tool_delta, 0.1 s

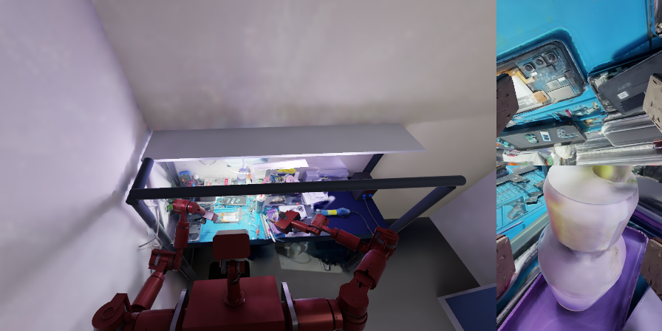R 178 1125 600, -60 54 59, 70 0 71, 74. L -233 1110 591, 13 94 32, -93 0 36, 74. Camera 1186, 0 73 68, 100 0 0

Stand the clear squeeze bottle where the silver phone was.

R502499503500500500492 L500500500
